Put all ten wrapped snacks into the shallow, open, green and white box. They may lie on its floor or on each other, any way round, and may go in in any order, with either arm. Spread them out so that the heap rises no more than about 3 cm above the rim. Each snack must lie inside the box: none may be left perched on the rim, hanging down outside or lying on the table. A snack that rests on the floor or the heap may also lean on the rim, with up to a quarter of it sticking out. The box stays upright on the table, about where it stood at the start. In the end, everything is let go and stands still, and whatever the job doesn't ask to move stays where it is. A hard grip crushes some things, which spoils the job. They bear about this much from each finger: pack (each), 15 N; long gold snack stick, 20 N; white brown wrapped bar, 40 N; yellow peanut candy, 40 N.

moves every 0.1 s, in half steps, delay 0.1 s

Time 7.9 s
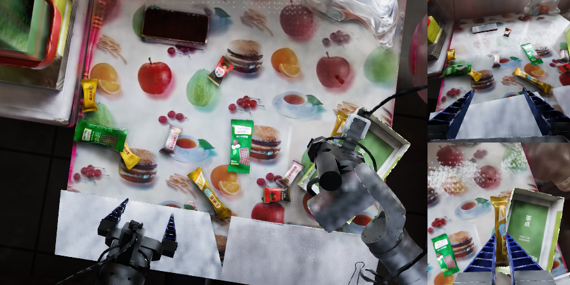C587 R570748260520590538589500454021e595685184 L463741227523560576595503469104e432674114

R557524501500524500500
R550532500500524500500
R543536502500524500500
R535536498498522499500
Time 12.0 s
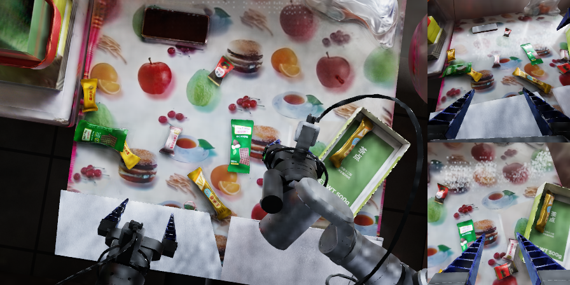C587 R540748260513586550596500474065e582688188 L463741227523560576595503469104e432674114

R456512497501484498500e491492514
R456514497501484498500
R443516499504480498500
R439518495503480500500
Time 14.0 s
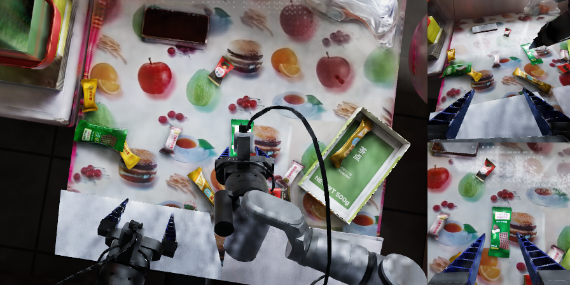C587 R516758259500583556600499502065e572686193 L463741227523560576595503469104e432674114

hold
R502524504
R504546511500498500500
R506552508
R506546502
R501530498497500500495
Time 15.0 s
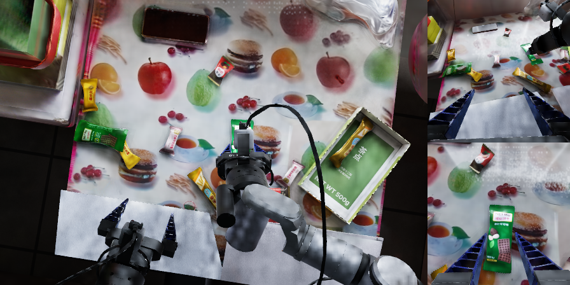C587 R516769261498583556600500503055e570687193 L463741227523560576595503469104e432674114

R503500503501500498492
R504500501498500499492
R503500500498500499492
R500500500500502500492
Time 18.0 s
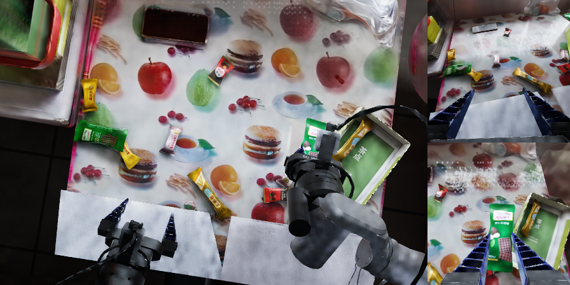C587 R556742258513583554597500477044e601679187 L463741227523560576595503469104e432674114

R572520492500516500500
R545512496500510500500
R548514496500512500500
R559518495502514501500
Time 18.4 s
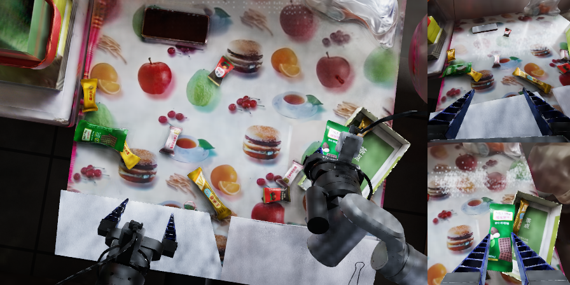C587 R567745256518583553595500468044e606678182 L463741227523560576595503469104e432674114

R576522493500518500500
R549514494500512500500
R546514495500510500500e508508475
R558520494500514500500e512508471
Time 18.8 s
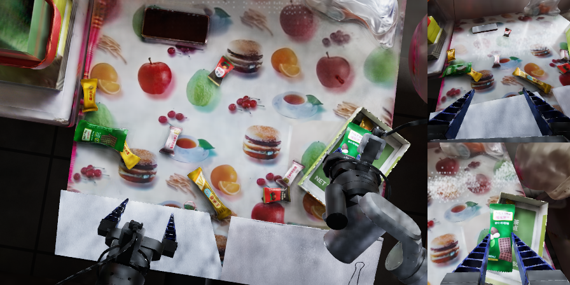C587 R579749255523583551592500460044e610678177 L463741227523560576595503469104e432674114

R573524491500518500500
R549514497500512500500
R542524496500510500500
R542532496502512501500
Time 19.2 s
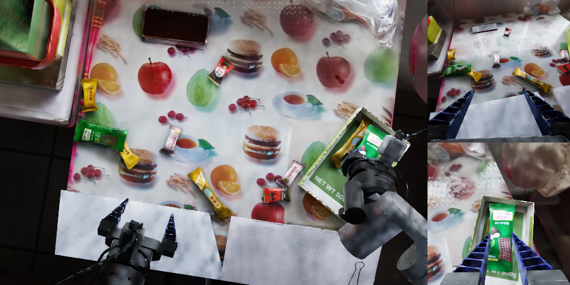C587 R590753255527583549588500452044e612679173 L463741227523560576595503469104e432674114

R549536492500514500500
R532524496500510500500
R517524499
R504524501
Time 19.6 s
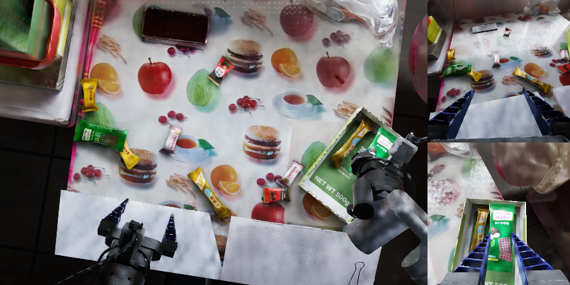C587 R597758254531583547584500446044e612680172 L463741227523560576595503469104e432674114

R501526498
R501522498
R503518497
R501514498
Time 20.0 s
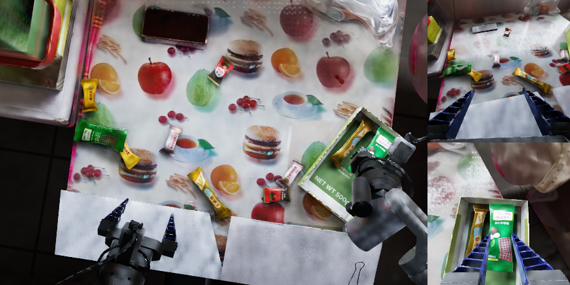C587 R598763254531583547584500446044e610681171 L463741227523560576595503469104e432674114

R500514497
R498514499e490512494
R500514497e490512494
R500508500
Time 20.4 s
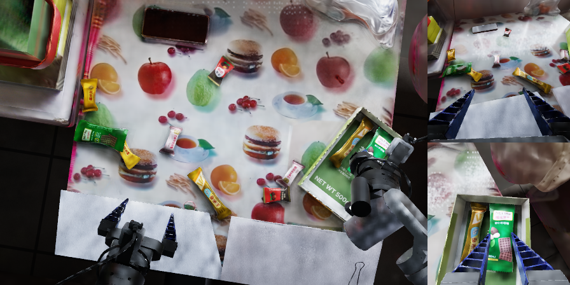C587 R598765253531583547584500446044e609682171 L463741227523560576595503469104e432674114

R502504501500502500514
R499502502500502500512
R499500502500500500507
hold
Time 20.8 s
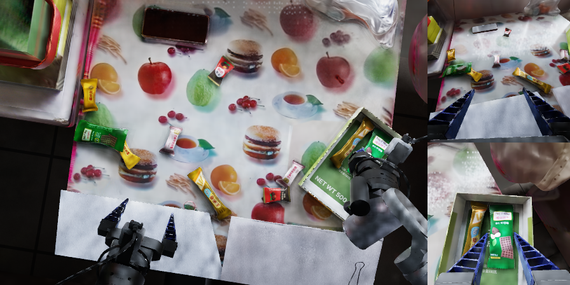C587 R598766253531583547584500445055e609683171 L463741227523560576595503469104e432674114

hold
hold
R500472500
R498444499
R473426498500504503500
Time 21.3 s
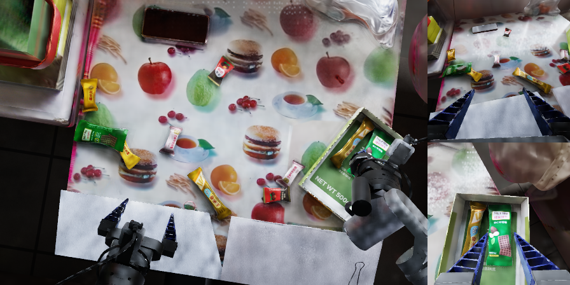C587 R598761253532583545583498445055e609682171 L463741227523560576595503469104e432674114

R449426489496508505500
R429432482494512508500
R420440480495514509500
R420464477494514510500
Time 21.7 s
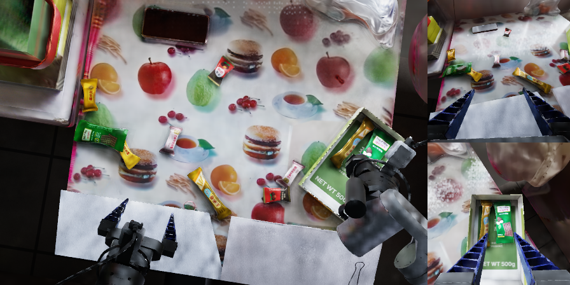C587 R587748248533586538577499437055e608681175 L463741227523560576595503469104e432674114

R424484478491516511500
R433492477492516509500
R434500479492518509500
R431506476491518511500
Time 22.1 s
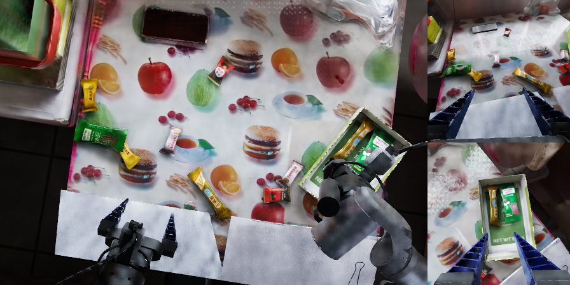C587 R573746243531591528569499427055e600684181 L463741227523560576595503469104e432674114

R428508476491518511500e461506527
R456506487495512506500e485492524
R459508486495510506500
R443514478494516510500
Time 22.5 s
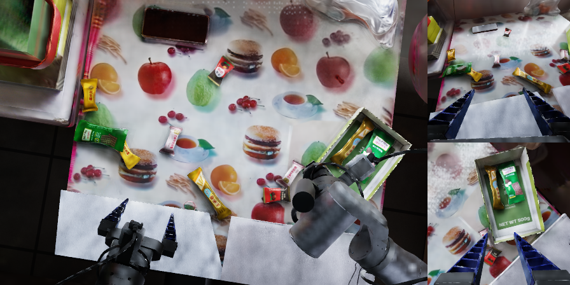C587 R563748239529594520560499420055e593686185 L463741227523560576595503469104e432674114

R428516474493518512500
R457510482495510506500e487494518
R459512481496512507500e495488519
R453514484496514507500
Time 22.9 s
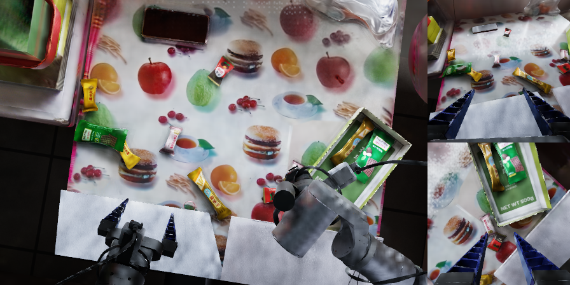C587 R552750234524596514550500413055e587687187 L463741227523560576595503469104e432674114

R441518479494512510500
R453514484495512509500
R475508489498506506500e503486515
R481510492499504504500e512480520
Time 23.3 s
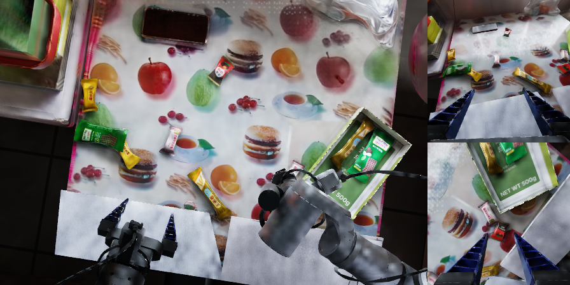C587 R542753230519598508543499410055e584687189 L463741227523560576595503469104e432674114

R486512498502504501500
R480514493499504504500
R482512493
R485512493499504502500e504484517
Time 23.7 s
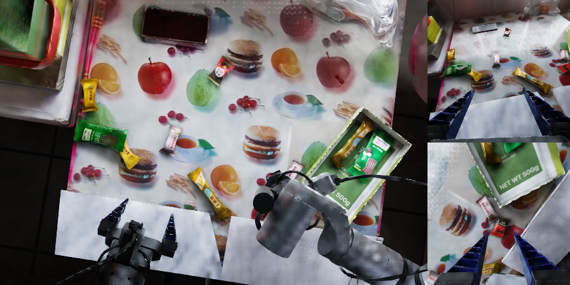C587 R540755230518598508541500409055e584685191 L463741227523560576595503469104e432674114

R485510496e508478522
R495506503502500501500
R491506498500502503500
R491508495
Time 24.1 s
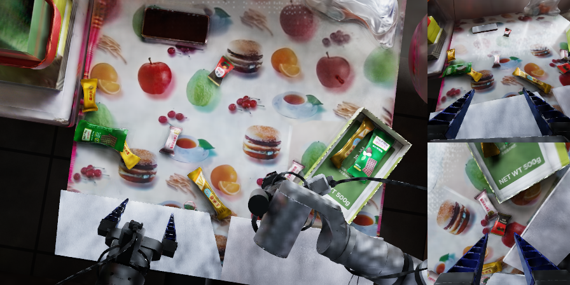C587 R538757229517598507539500408055e585683193 L463741227523560576595503469104e432674114

R490506494499502502500e504484514
R493504496e506484515
R502500504
hold
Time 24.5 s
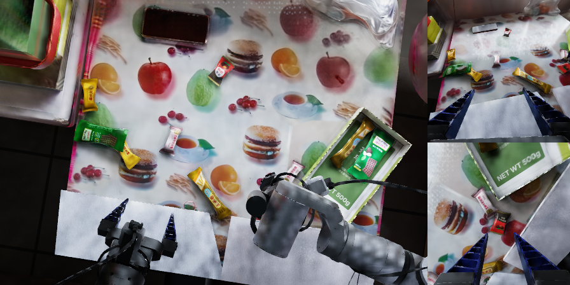C587 R537758228516598506538499407055e585682194 L463741227523560576595503469104e432674114

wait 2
R503522503
R510546503
R511552499
R505544497
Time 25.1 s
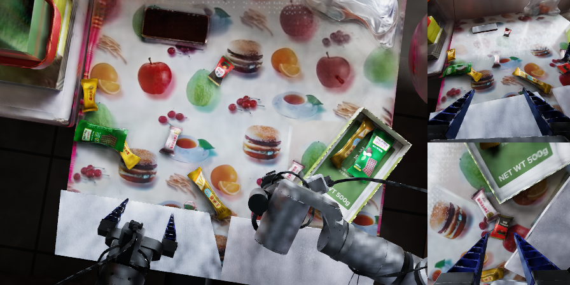C587 R538765230516598507538500407055e585683193 L463741227523560576595503469104e432674114

R500528497499500502495
R501518496499500502495
R500508497500500500492
R500504497498500499492
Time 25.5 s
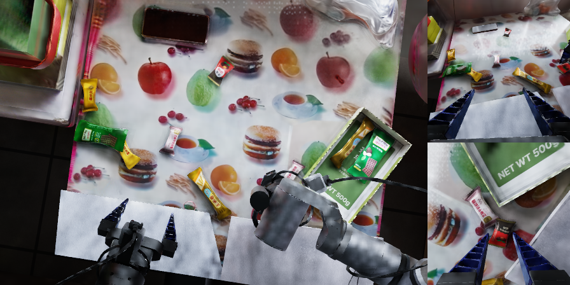C587 R538769230516599507538500408048e584684192 L463741227523560576595503469104e432674114

R498502499500500500492
R500500497500500500492
R500500497500500500492
R500502497500500500492
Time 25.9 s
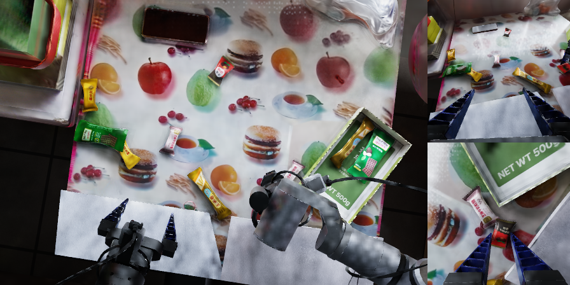C587 R538769229516599507538500408036e584684192 L463741227523560576595503469104e432674114

R500502497500500500492
R500500500500500500492
R500500500500500500492
R500500500500500500492
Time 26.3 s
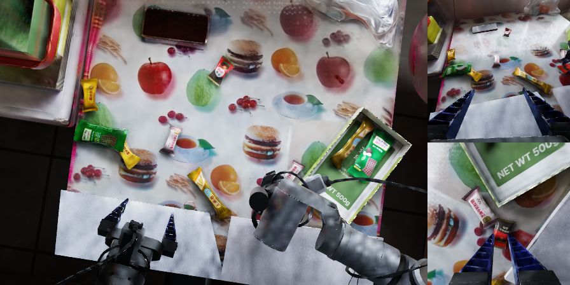C587 R538769229516599507538500408027e584684192 L463741227523560576595503469104e432674114

R500500500500500500492
R500500500500500500495
R500500500500500500495
R500482500500500500506
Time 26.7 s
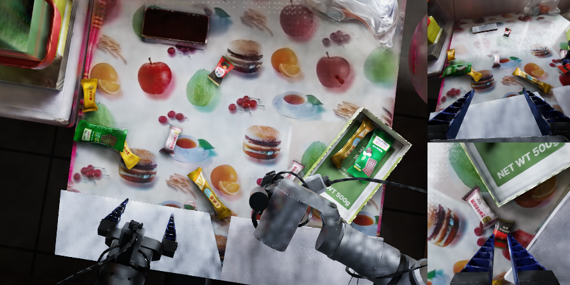C587 R538769229516599507538500408027e585684193 L463741227523560576595503469104e432674114

R500464500
R499432504
R498408506e520462530
R496438507e513470524
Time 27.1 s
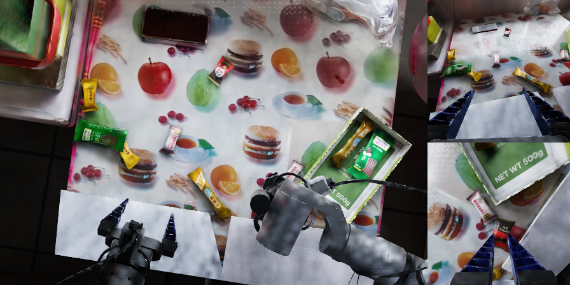C587 R539757228516599505537499407027e586682194 L463741227523560576595503469104e432674114

R498478509
hold
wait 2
R526478516500492500500
R551460530500484500500
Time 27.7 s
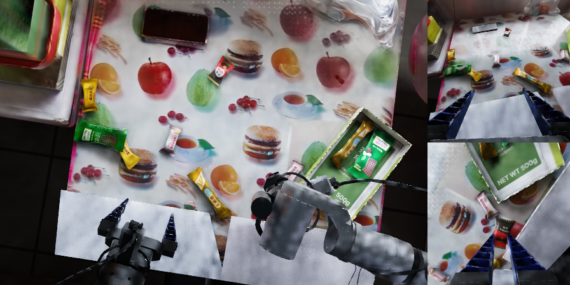C587 R540753229515599506541499409027e590677196 L463741227523560576595503469104e432674114

R566448545503482500500
R566446543502480501500e555440512
R565464544502476501500e549442507
R565486544503474500500
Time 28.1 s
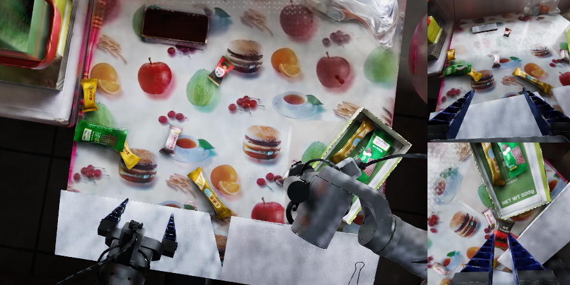C587 R554744238514599509555500417027e599668197 L463741227523560576595503469104e432674114

R554498532500480500500
R555504534500480500500
R556508539501476498500
R561512536501476498500
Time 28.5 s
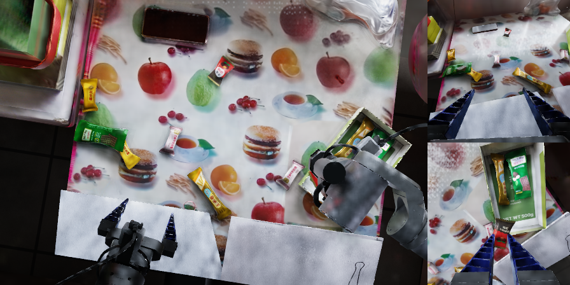C587 R566745245513599512569500428027e605663196 L463741227523560576595503469104e432674114

R560516535500476500500
R564520536500478500500
R563520534500478500500
R561522533500476500500
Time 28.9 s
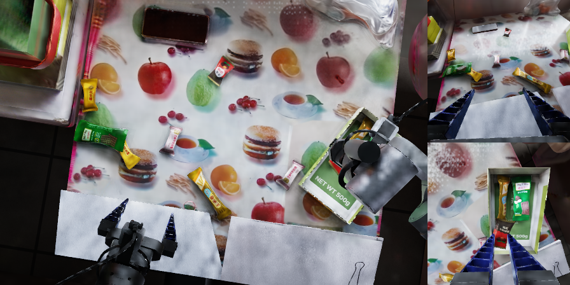C587 R578748252510599514582500443027e608661195 L463741227523560576595503469104e432674114

R561524533500476500500
R561522533500478500500
R555526528501482498500
R542526525501486498500
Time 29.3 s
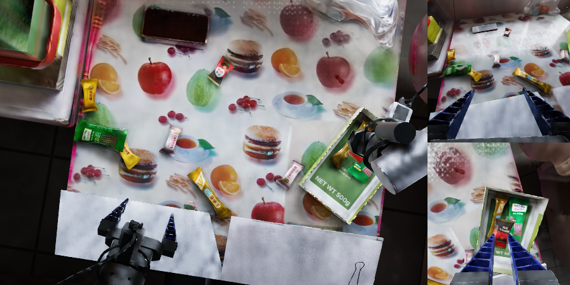C587 R590753259508598516591500458027e608661195 L463741227523560576595503469104e432674114

R530526517500488500500
R524520515500490500500
R515512510
R505512507
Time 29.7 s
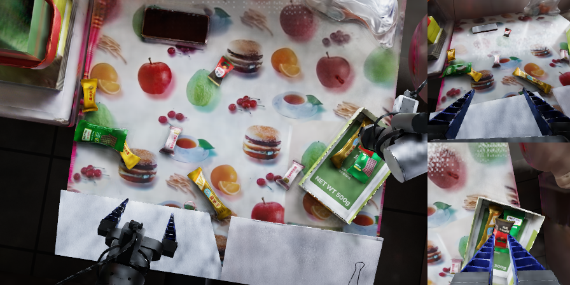C587 R595757261507598516594499465026e606663196 L463741227523560576595503469104e432674114

R502516504
R500516503
R502516501
R503514500
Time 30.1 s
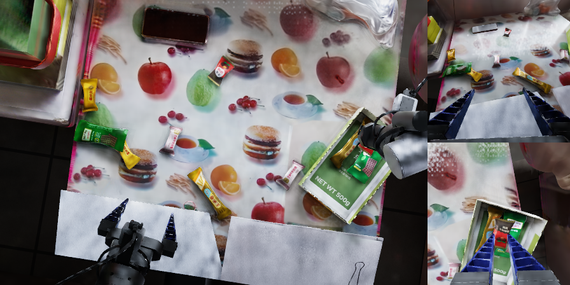C587 R595760262506598516594500465026e605664196 L463741227523560576595503469104e432674114

R501514498
R503514500
R500512500
R501508498500500500514
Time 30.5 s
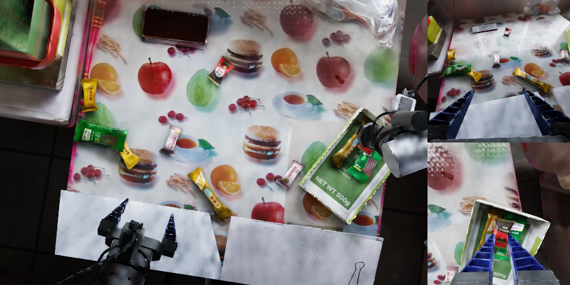C587 R596762262506598516593500465026e604665197 L463741227523560576595503469104e432674114

R500506500500500500513
R501504498500500500508
hold
hold
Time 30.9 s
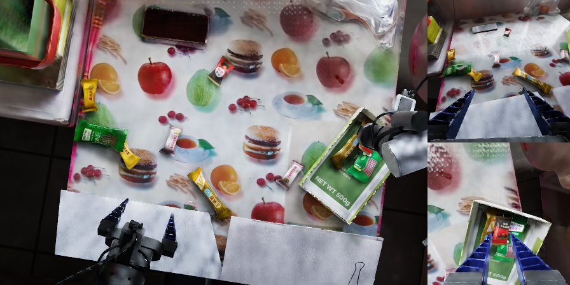C587 R595762262506598516593500465039e604665196 L463741227523560576595503469104e431674115

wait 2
R497480500 L488490511
R496458499 L476482522
R475446495500494500500 L474476528503504497500
R454444490503490500500 L477478525502508494500
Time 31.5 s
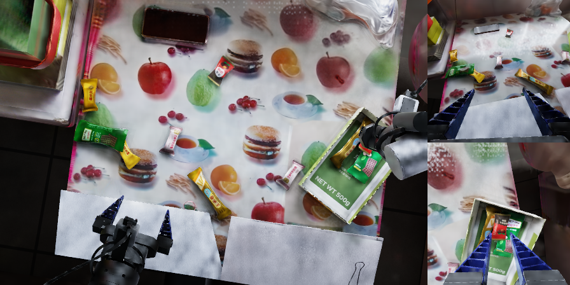C587 R595756261507599516594499465039e607662195 L460739230525560576595502468104e426674117

R451454490504488501500 L479482522501508496500
R451458487503488500500 L487492512
R446458483504488498500 L496498505
R439456483504486498500
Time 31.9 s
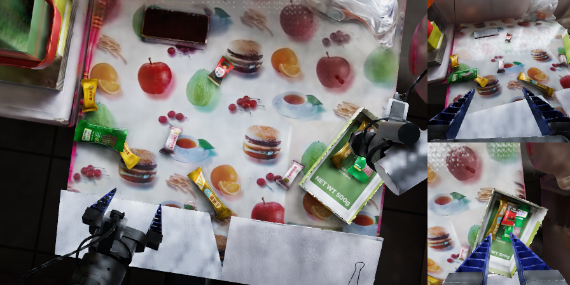C587 R584747258505598519596500472039e610659194 L458737233529559575593500465104e418672121

R462470486501490498500
R459470489503490500500
R452466483504488498500
R446464483504486501500e497502503
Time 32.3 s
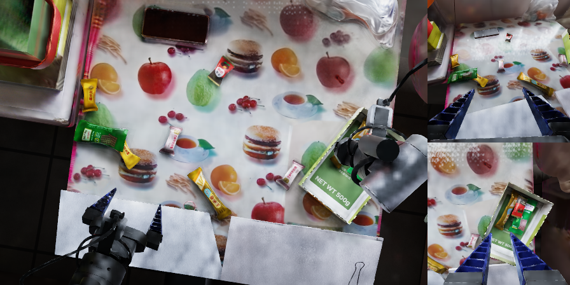C587 R574741255505598521598500480039e611657194 L458737233529559575593500465104e418672121

R445480482504484501500e493510502
R434492479506482500500
R425498471504478498500
R453498481503486500500
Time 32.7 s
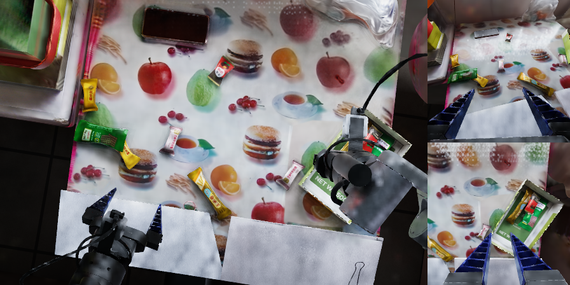C587 R562738250502597525600499492039e609659195 L458737233529559575594500465104e418672121

R455504485504486501500
R445510482506482500500
R425514471504478501500
R451510480503486500500
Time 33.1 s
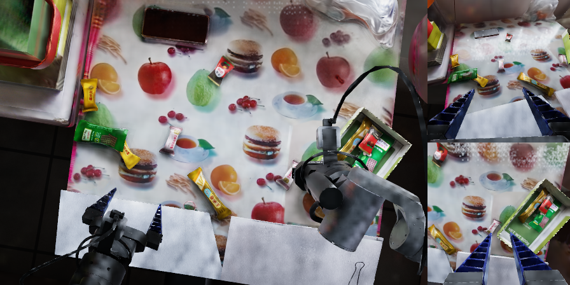C587 R551740247499596529600500504039e606661197 L458737233529559575594500465104e418672121

R454512480503486500500
R444514479504484501500
R429518472504480501500e466536503
R453512481503486500500e476528501
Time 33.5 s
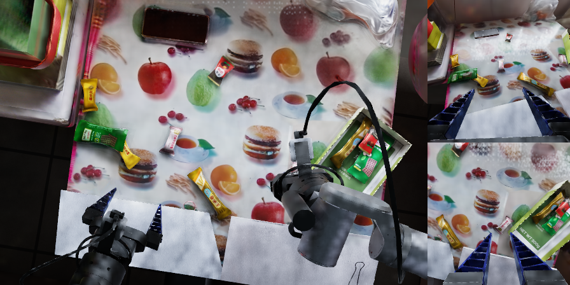C587 R540742243496595532599499515039e601665198 L458737233529559575594500465104e418672121

R453514479502486501500
R446514481504482501500
R428518471504478501500
R451512480504486501500
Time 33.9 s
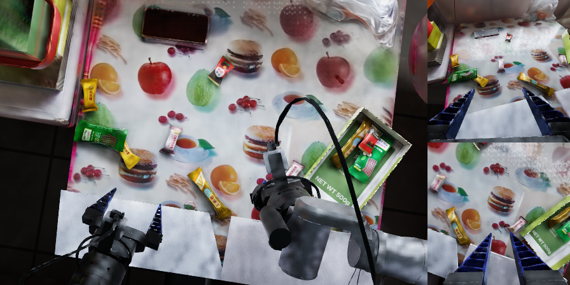C587 R529745239491594534596499527039e595670199 L458737233529559575594500465104e418672121

R453512481503486503500
R444516479504482501500
R431520470503480503500
R456514481502486501500e473522495
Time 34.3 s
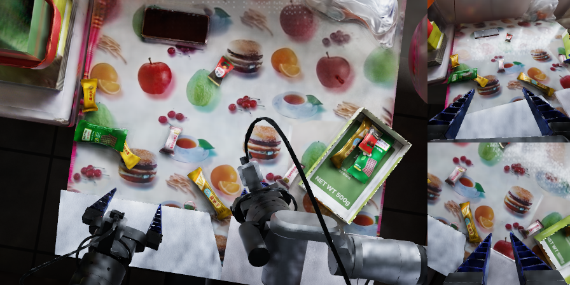C587 R518748235486592535592500538039e589673200 L458737233529559575594500465104e418672121

R456514484504486501500e474524494
R447518482504486501500
R443520475503482503500
R457516482503486503500
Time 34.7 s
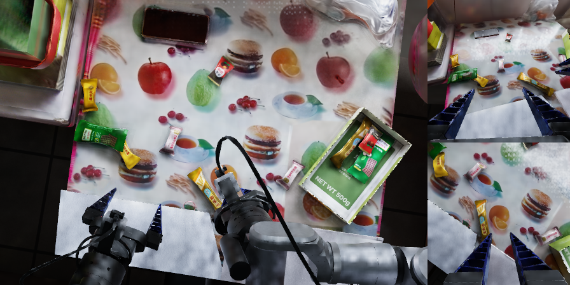C587 R508751232480591536588500548039e583677199 L458737233529559575594500465104e418672121

R478510489500494500500
R482512493500494500500
R482516493503494500500
R481516492502494501500
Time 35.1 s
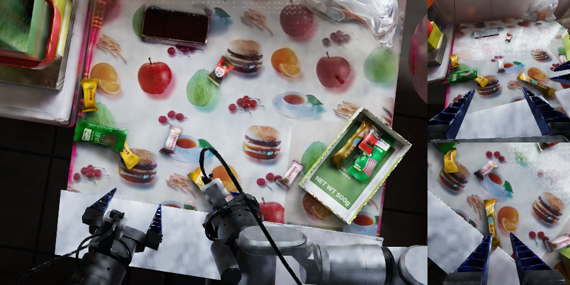C587 R503753230478590537585499553039e580679199 L458737233529559575594500465104e418672121

R484514491
R488512495500496500500
R488510495
R491508495
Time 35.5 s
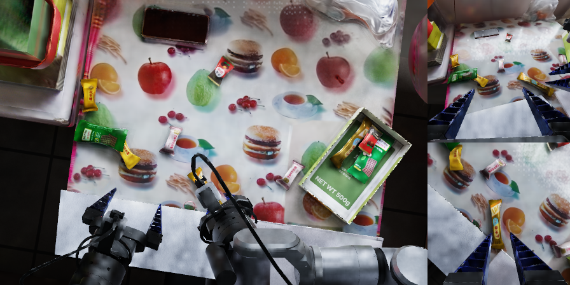C587 R501756229476590536583500555039e578680199 L458737233529559575594500465104e418672121

R490506497500498500500
R490508497502496501500
R493508496
R495506496
